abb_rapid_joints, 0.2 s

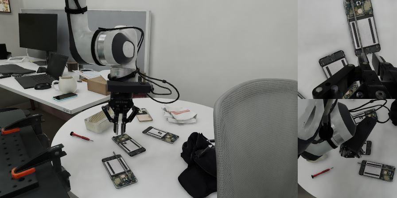R joints -6 36 6 -133 -34 154 -35, 433 0 110, -18 -18 -97, -91 40 10, 15. Camera 110 -545 465, 59 72 -35, 78 -62 4
MoveAbsJ [-6.0,35.6,6.3,-133.1,-34.0,154.1,-34.7], vmax, fine, tool0;
g_MoveTo 14.8;

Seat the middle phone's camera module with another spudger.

MoveAbsJ [-3.8,36.1,7.7,-132.0,-30.4,153.9,-27.3], vmax, fine, tool0;
g_MoveTo 15.3;
